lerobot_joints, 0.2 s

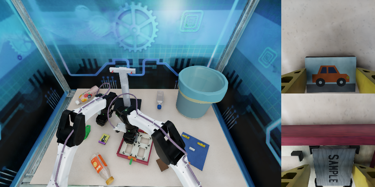R joints 43 136 113 -67 1 -33, 335 6 29, 0 -1 -100, 97 -24 0, 52. L joints -18 141 116 -65 -19 -88, 466 213 14, 10 32 -94, 94 -34 -1, 61. Camera -42 -63 807, 69 3 -72, 2 -100 -1
{"right_j1.pos": 42.9, "right_j2.pos": 136.4, "right_j3.pos": 113.3, "right_j4.pos": -67.4, "right_j5.pos": 0.6, "right_j6.pos": -33.0, "right_grip.pos": 56, "left_j1.pos": -17.5, "left_j2.pos": 140.7, "left_j3.pos": 115.7, "left_j4.pos": -64.6, "left_j5.pos": -19.1, "left_j6.pos": -88.2, "left_grip.pos": 66}

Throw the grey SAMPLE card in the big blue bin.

{"right_j1.pos": 42.7, "right_j2.pos": 136.4, "right_j3.pos": 113.3, "right_j4.pos": -67.2, "right_j5.pos": 0.7, "right_j6.pos": -32.7, "right_grip.pos": 14, "left_j1.pos": -17.5, "left_j2.pos": 140.7, "left_j3.pos": 115.7, "left_j4.pos": -64.6, "left_j5.pos": -19.1, "left_j6.pos": -88.2, "left_grip.pos": 21}
